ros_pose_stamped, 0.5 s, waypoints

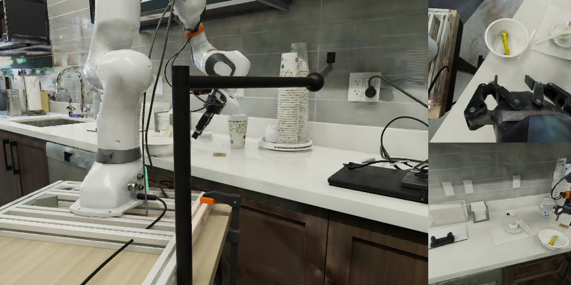R 392 -118 78, -1 51 -86, 100 4 1, 72. Camera -797 -399 283, 97 17 -19, 18 -98 0
pose: {position: {x: 0.3915, y: -0.1182, z: 0.0778}, orientation: {x: -0.667, y: -0.695, z: -0.188, w: 0.189}}
gripper: {position: 0.0725}

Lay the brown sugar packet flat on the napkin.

pose: {position: {x: 0.4048, y: -0.2032, z: 0.0386}, orientation: {x: -0.652, y: -0.705, z: -0.187, w: 0.206}}
gripper: {position: 0.0811}
